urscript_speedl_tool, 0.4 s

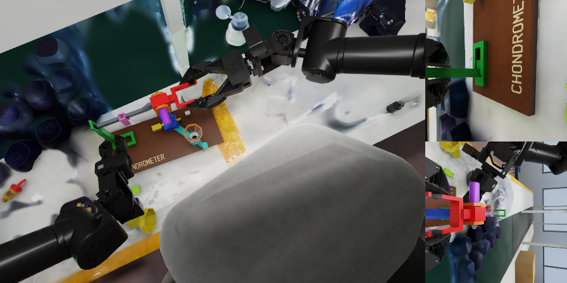R -66 661 254, -91 26 -33, -34 0 94, 53. L -291 799 169, -31 64 70, -93 -3 -38, 14. Camera 873, 0 98 20, 100 0 0

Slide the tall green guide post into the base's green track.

speedl(in_tool([0.000, 0.000, 0.000, 0.00, 0.00, 0.00]), a=5) # right
rq_move(222) # right
speedl(in_tool([-0.002, -0.016, -0.001, 0.03, 0.02, 0.02]), a=5) # left
rq_move(255) # left
